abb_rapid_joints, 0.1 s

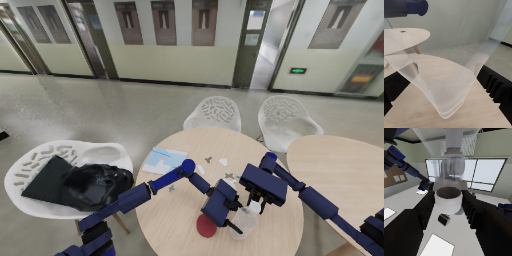R joints -47 63 50 -77 135 117 91, 310 -207 263, -80 60 9, -60 -80 -1, 32. L joints 30 107 -27 -55 -103 68 78, 307 -193 137, -55 -77 -33, -82 58 0, 73. Base. Camera 127 -1 725, 79 0 -61, 0 -100 0
T_ROB_R: MoveAbsJ [-46.8,62.7,50.5,-76.6,134.9,116.7,90.9], vmax, fine, tool0;
T_ROB_R: g_MoveTo 32.1;
T_ROB_L: MoveAbsJ [29.7,107.1,-27.4,-54.9,-103.0,68.3,77.6], vmax, fine, tool0;
T_ROB_L: g_MoveTo 72.7;
Set_base [0.0,0.0,0.0];

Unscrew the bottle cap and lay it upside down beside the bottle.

T_ROB_R: MoveAbsJ [-45.3,61.6,48.0,-76.7,136.5,115.3,90.3], vmax, fine, tool0;
T_ROB_R: g_MoveTo 0.0;
T_ROB_L: g_MoveTo 31.8;
